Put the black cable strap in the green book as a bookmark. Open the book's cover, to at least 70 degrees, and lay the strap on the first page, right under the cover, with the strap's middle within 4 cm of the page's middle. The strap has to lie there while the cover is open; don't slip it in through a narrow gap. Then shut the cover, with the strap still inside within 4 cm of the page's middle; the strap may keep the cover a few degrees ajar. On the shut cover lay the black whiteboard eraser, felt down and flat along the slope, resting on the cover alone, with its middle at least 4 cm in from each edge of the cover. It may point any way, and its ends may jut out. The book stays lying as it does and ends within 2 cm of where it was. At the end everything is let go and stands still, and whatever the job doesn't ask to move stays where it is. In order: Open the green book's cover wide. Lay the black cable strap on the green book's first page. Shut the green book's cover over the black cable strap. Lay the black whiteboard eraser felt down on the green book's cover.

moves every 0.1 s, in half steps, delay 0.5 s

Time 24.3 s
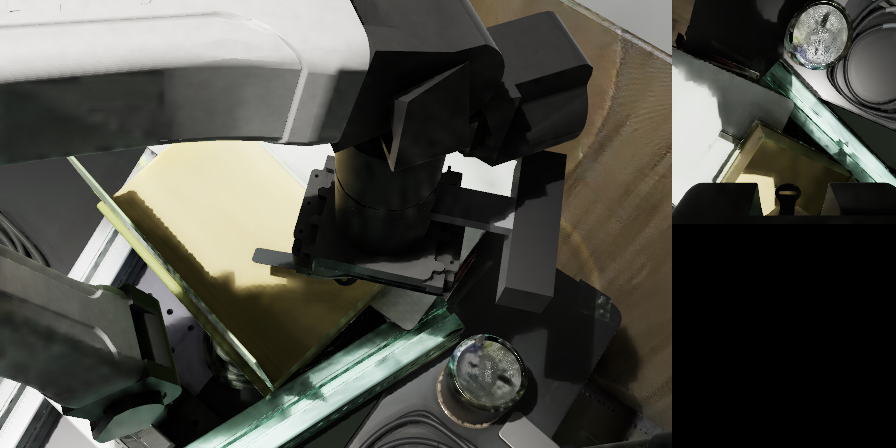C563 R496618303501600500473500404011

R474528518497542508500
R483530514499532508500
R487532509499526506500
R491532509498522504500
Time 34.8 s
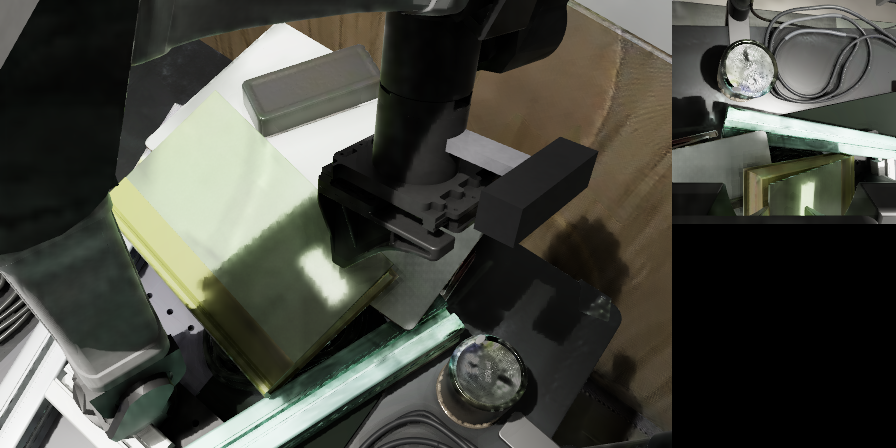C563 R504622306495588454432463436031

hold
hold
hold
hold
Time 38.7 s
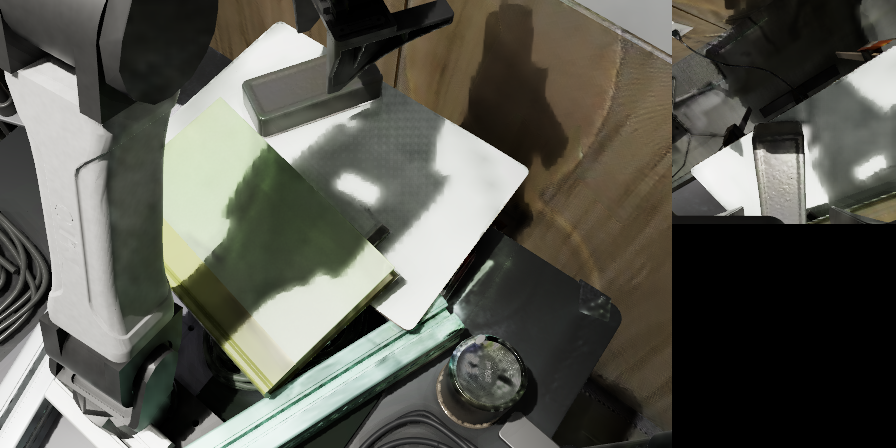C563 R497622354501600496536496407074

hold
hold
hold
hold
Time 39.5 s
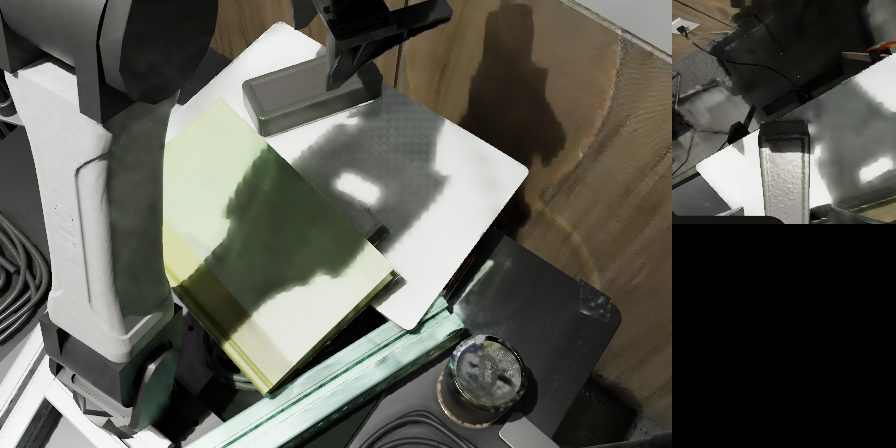C563 R496622355499600498538499407074

R503526506
R503524506
R500526502
R500520500
R500520500
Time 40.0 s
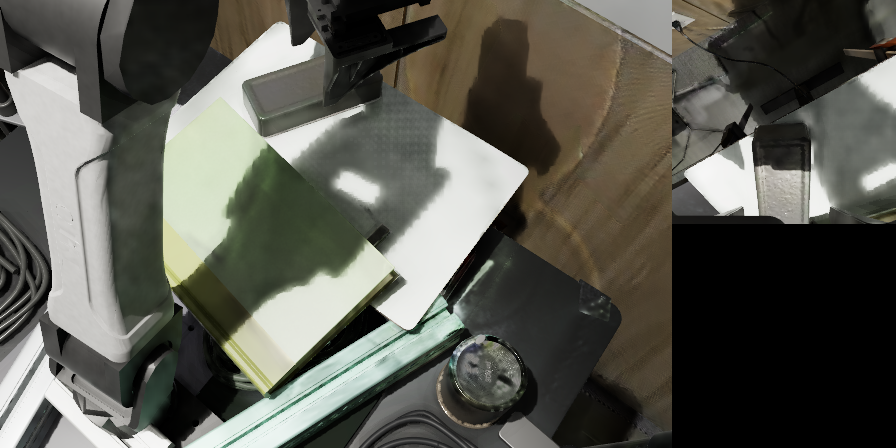C563 R496626354498600497539498408074

R500520500
R500524498
R498524496
R498520498
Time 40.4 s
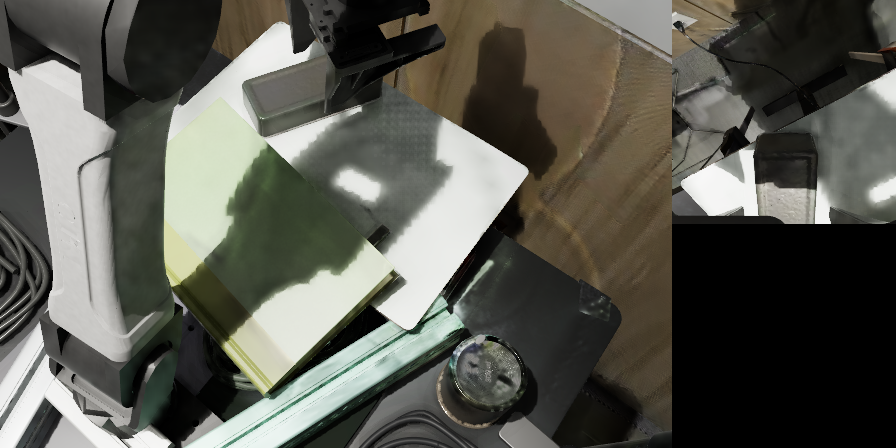C563 R496630355498600499539499408074

R500512498
R500508500
R498506498
R498506496
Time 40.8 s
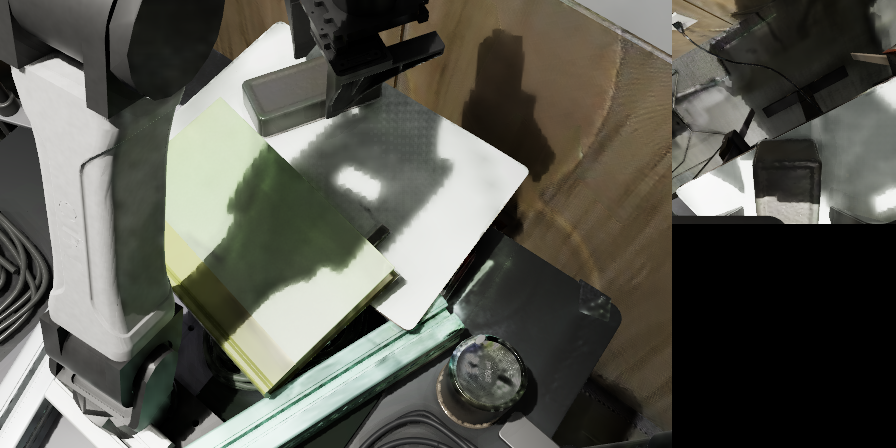C563 R496632355498600499539500408074

R497506494
R498504496
R498502496
hold
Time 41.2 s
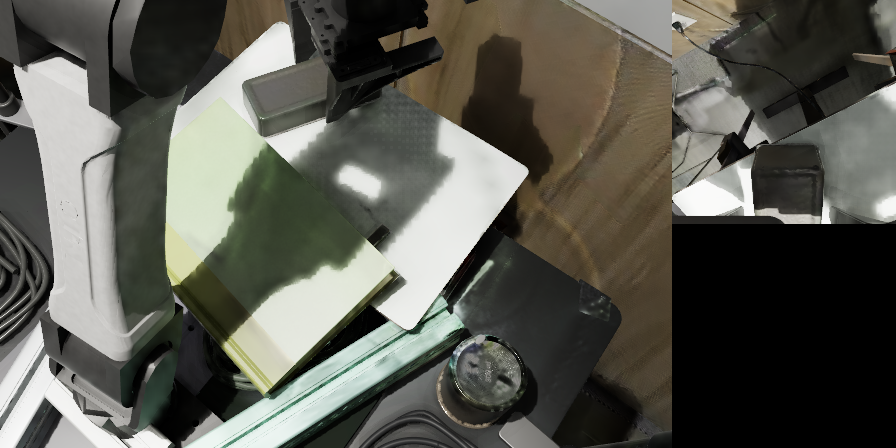C563 R496634355499600499539500408074

hold
hold
hold
hold
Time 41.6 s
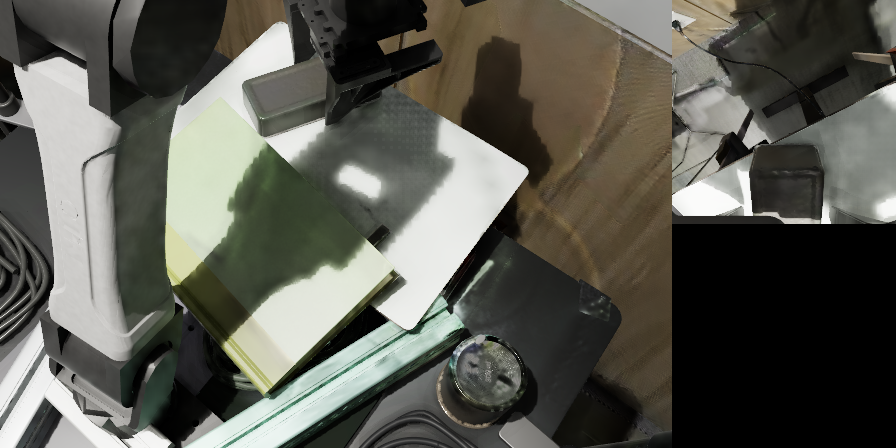C563 R496634355498600499539499408074

R500500500500500498464
R500500500500500498464
R500500500500500498478
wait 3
R502486500500500500506
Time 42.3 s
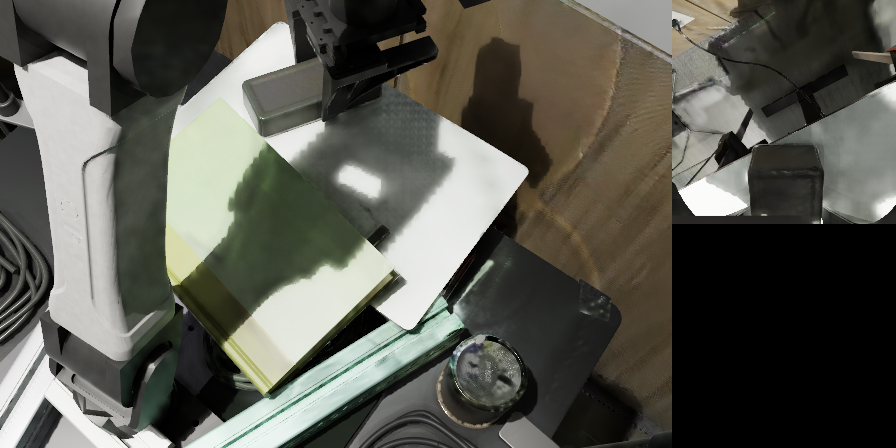C563 R496634354498600498540499408052

R502476500
R500446498504500498500
R502418496506500495500
R501392494511500491500
R501374490515500491500
R499402490511500493500
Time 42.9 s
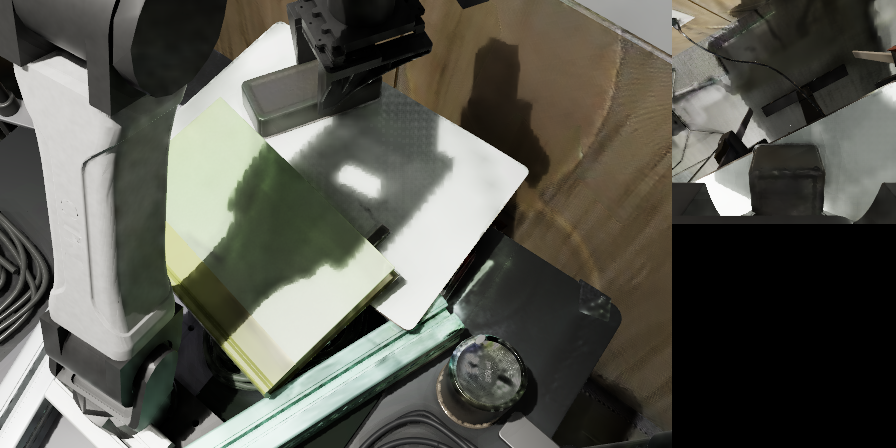C563 R495635354498600498540499408042

R499438488506500495500
R497472488
R499486488
R501486492
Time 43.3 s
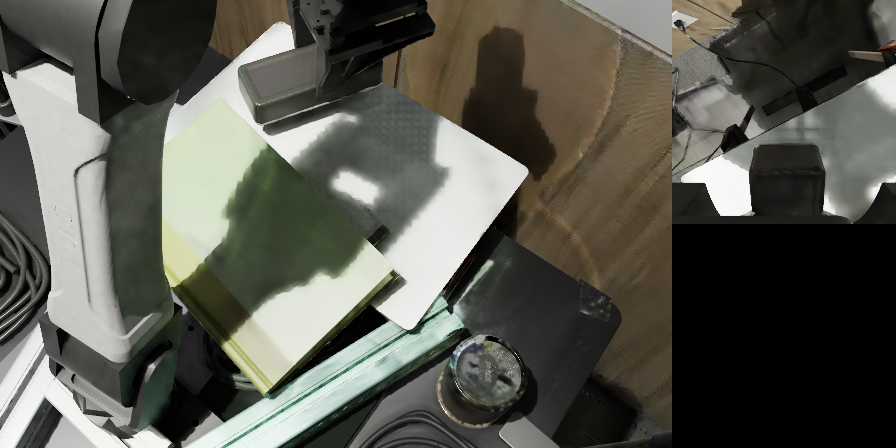C563 R495626354499600500540500408042

R501486494
R502486496
R504486500
R506488501
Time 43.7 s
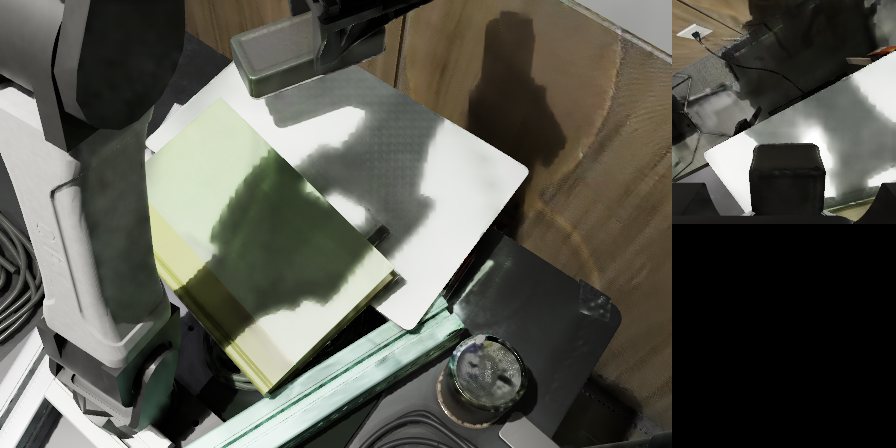C563 R495618354502600504540503408042

R506490501
R504494502
R502496502
hold
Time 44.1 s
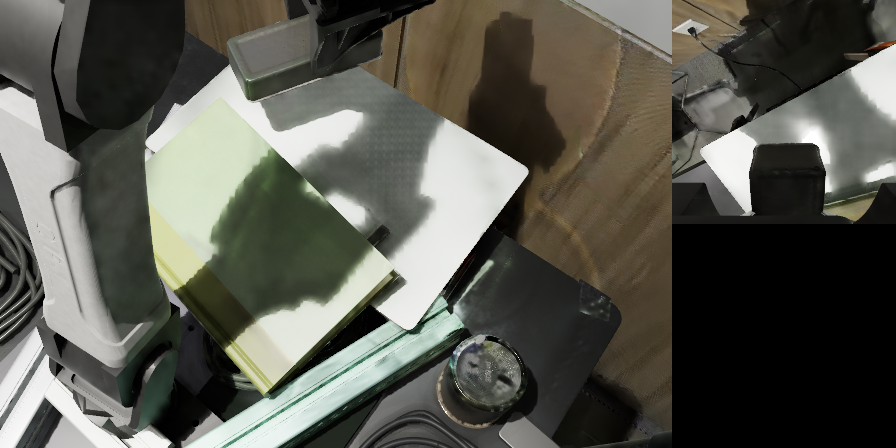C563 R494618353501600502540502408042

hold
hold
hold
R491502473502500498500
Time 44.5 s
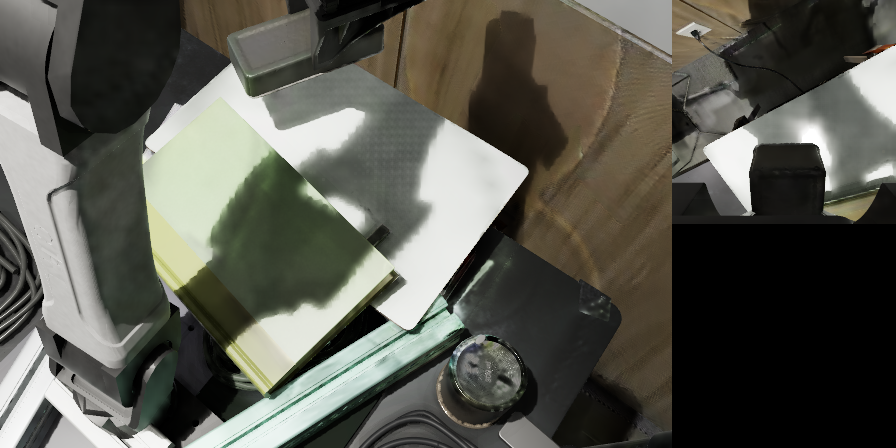C563 R495616353502600504540503408042

R485502443506500495500
R479504424506500495500
R480504415508502495500
R483510421507500493500
R483516425508500495500
R481516425508498495500
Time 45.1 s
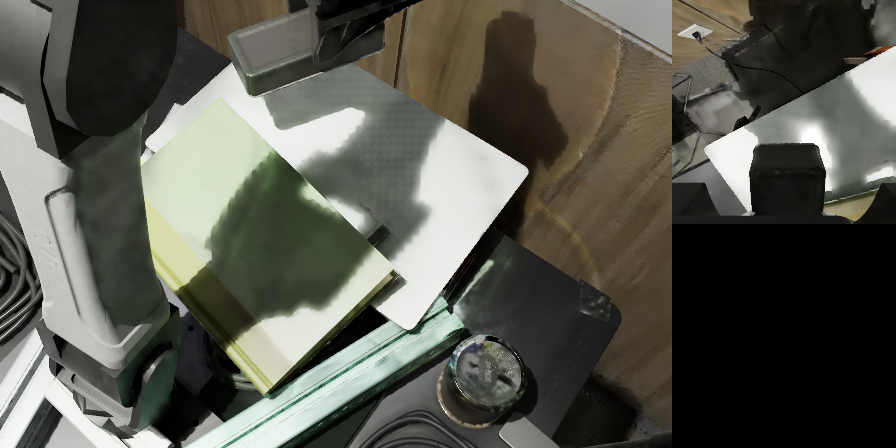C563 R494616352503600505541503409042

R483514423508500495500
R481514427508498495500
R480518432506498497500
R479524442504496500500
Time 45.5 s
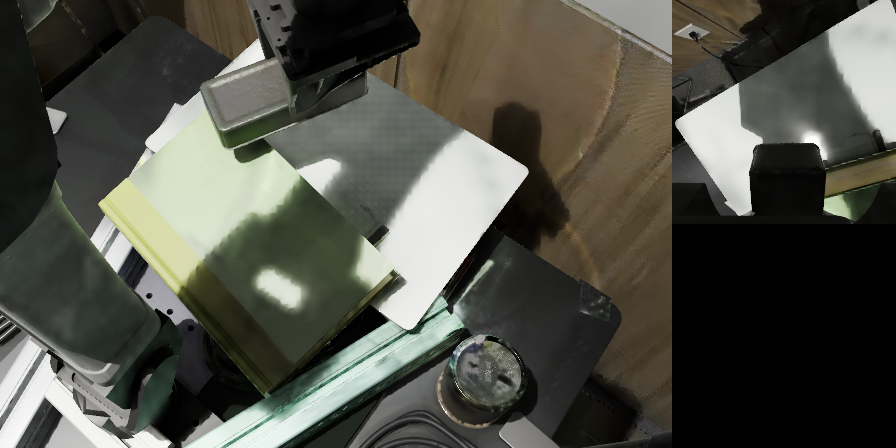C563 R490614337506599509540506408042

R479528450
R481526466502496504500
R482530480501496506500
R483536488501496508500
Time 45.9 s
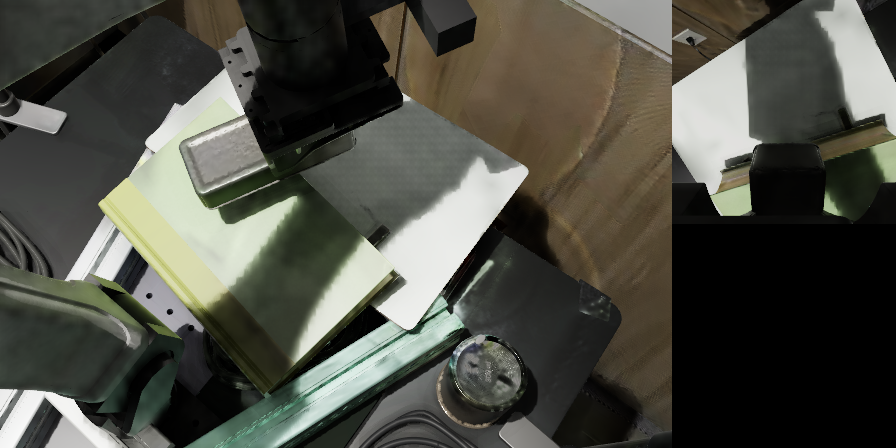C563 R488614324512598514539508408042

R485538493501498508500
R490536497501498506500
R492532503
R495530507
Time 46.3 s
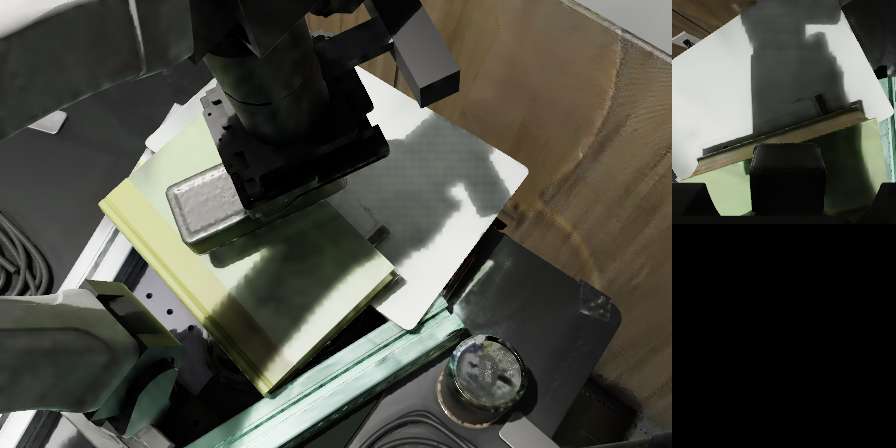C563 R486615316515598516539509409042

R497532506
R497532506
R497526506
R497520506
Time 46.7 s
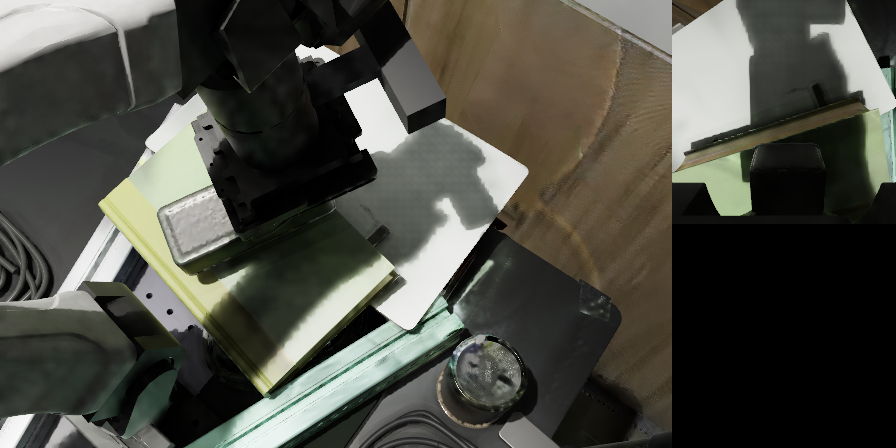C563 R484619314513598515540509409042

R497516506
R494516505501500506500
R492516505501500506500
R492516503501500506500
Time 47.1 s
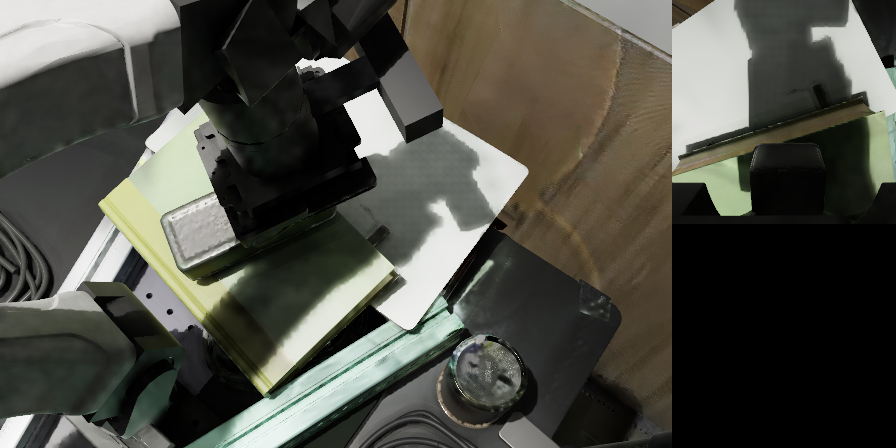C563 R484622314513598516540509409042

R494514503501500506500
R496510502
R498506502
hold
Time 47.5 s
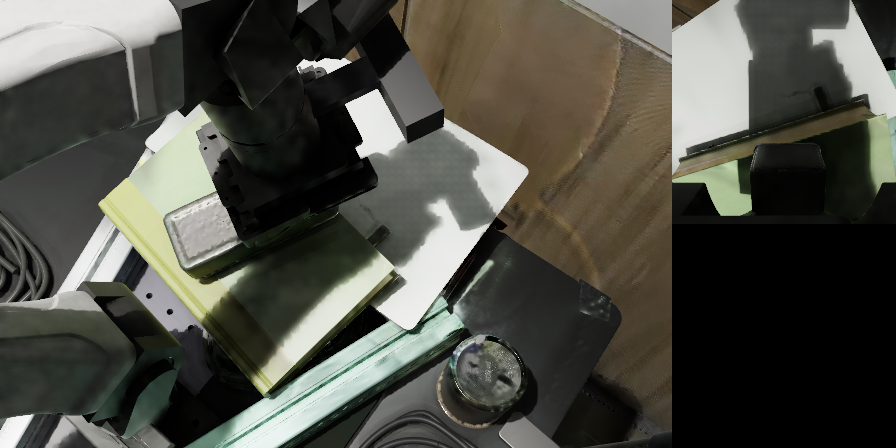C563 R484622315514598516540509409042

hold
hold
hold
R500500498498500500532
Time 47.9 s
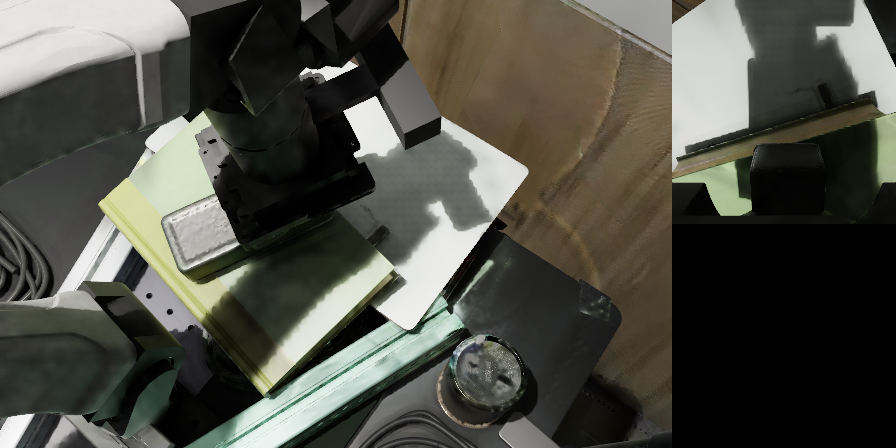C563 R484623315512598517541511409043

R500500498498500500532
R500500498498500500522
hold
hold
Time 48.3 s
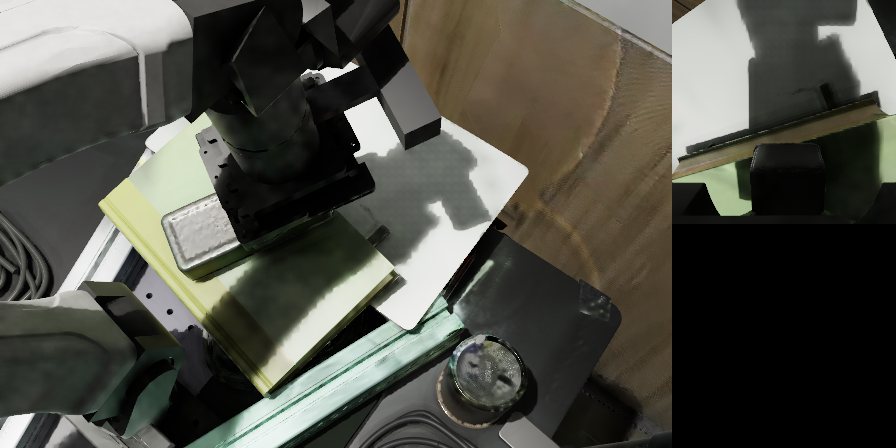C563 R483624315511598517541511409043

hold
hold
R495474494
R493448489
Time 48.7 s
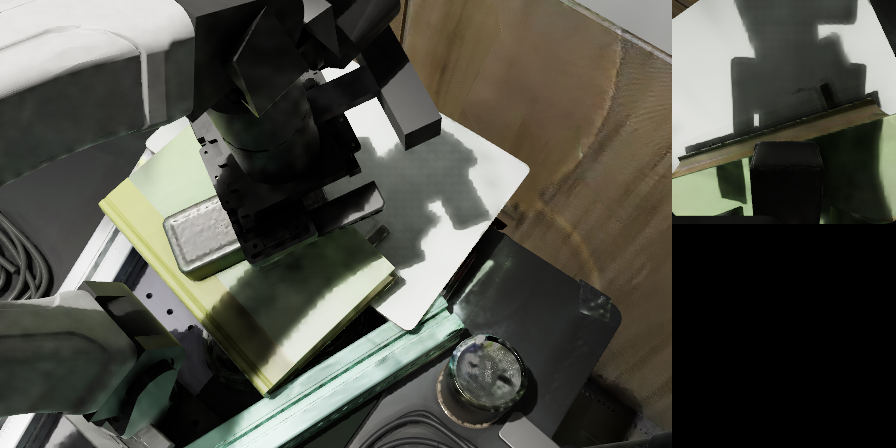C563 R483624315511598517541511409075

R497418494504500498500
R504402502507500493500
R520394518515500487500
R529394533520500482500
R522428526515500489500
R509464513508500495500
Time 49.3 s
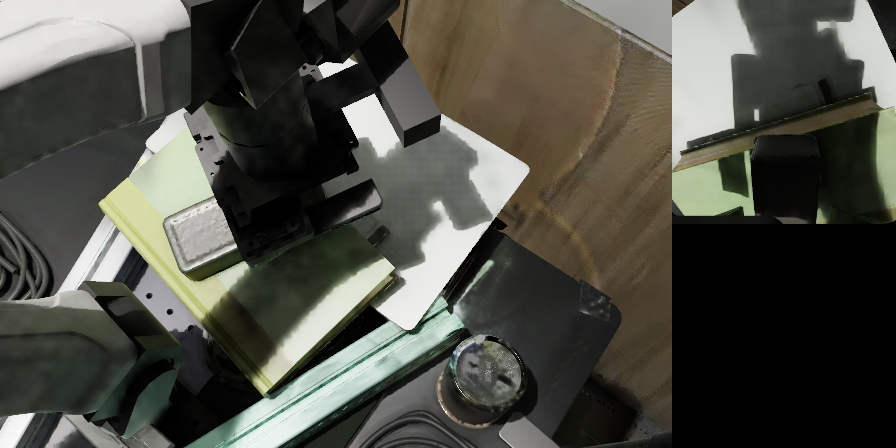C563 R483621315510598516540511409075

R496492500
R494496499
R494494499
R496494500
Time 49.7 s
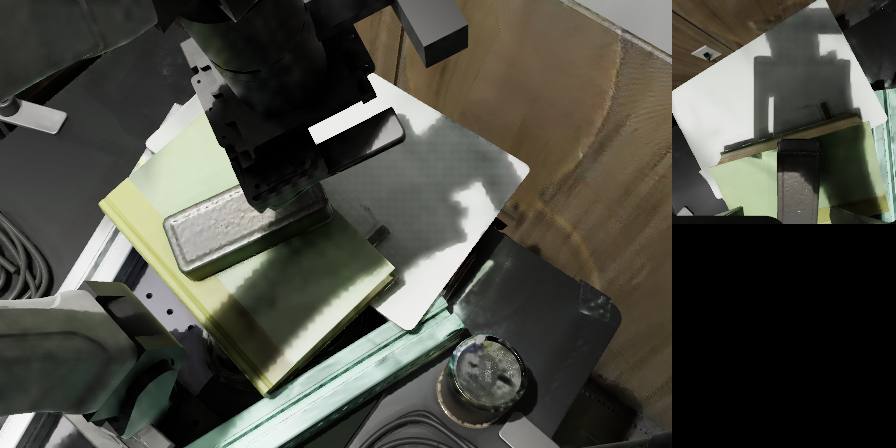C563 R488604319519595525541515410075

R496494500
R498494502
R500494502
R502494502
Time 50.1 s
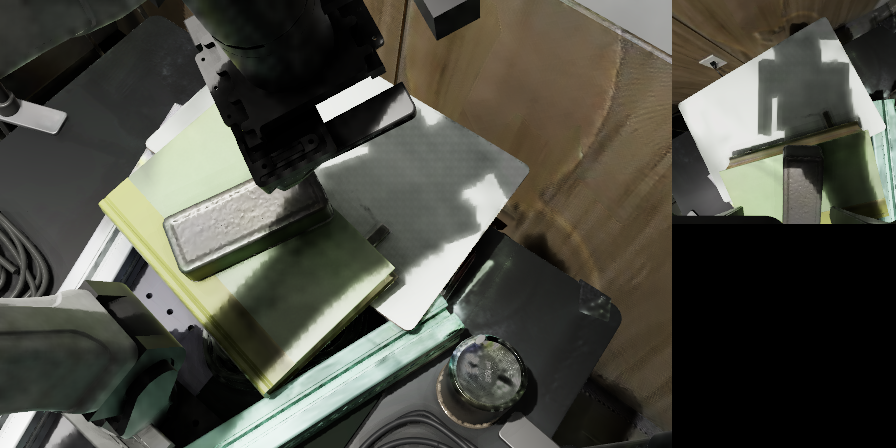C563 R488602320521594526542516410075

hold
hold
hold
hold
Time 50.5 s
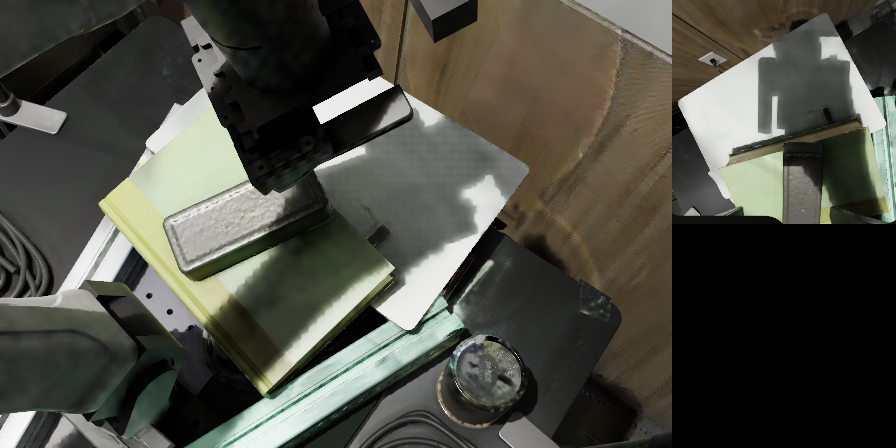C563 R488602320519595526542516410075

hold
hold
hold
hold
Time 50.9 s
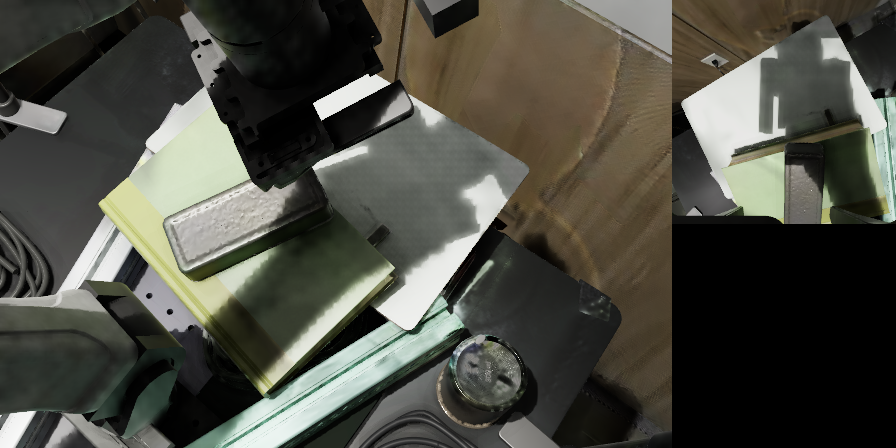C563 R488602320520594526542516411075

hold
hold
hold
hold
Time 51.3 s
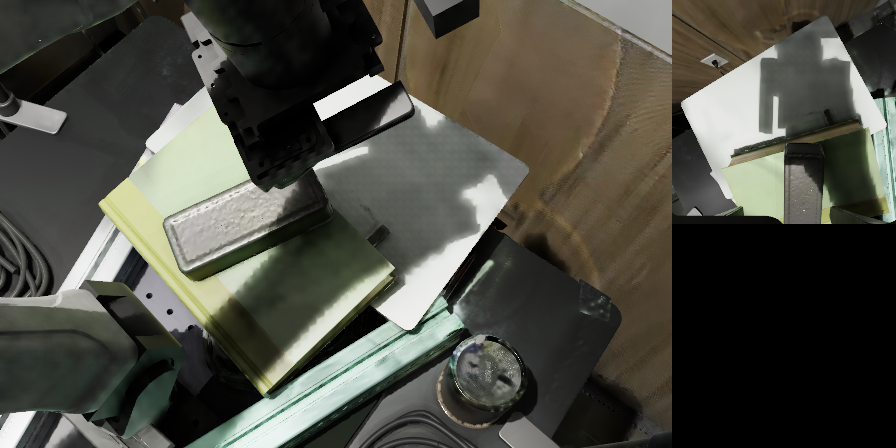C563 R488602320520594526541516410075

hold
hold
hold
hold
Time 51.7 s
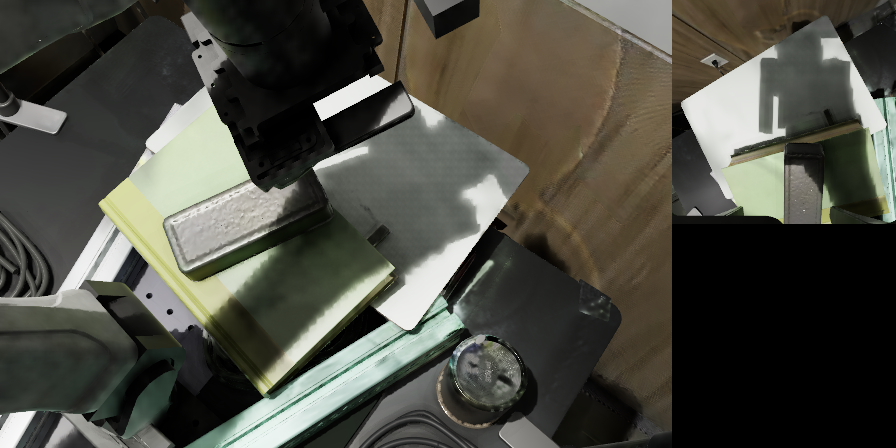C563 R488602320520594526541516410075

done
